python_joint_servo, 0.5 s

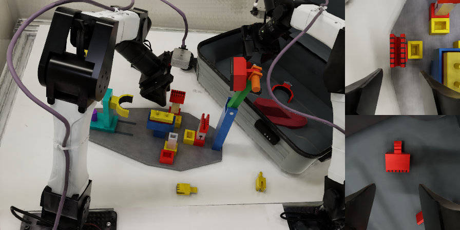R joints 8 132 116 -46 0 1, 526 -227 80, 47 7 -88, 14 -99 -1, 64. L joints -19 112 85 -57 49 80, 330 84 100, -16 -74 -65, -98 21 1, 52. Camera -252 190 710, 63 -15 -76, -8 -99 13
right.servo_j([0.143, 2.300, 2.021, -0.804, -0.004, 0.009])
right.gripper.move(0.064)
left.servo_j([-0.325, 1.958, 1.487, -0.988, 0.855, 1.393])
left.gripper.move(0.052)

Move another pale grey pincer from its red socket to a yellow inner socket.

right.servo_j([0.108, 2.160, 1.936, -0.828, -0.466, 0.541])
left.servo_j([-0.384, 1.974, 1.429, -0.827, 0.848, 1.293])
left.gripper.move(0.043)
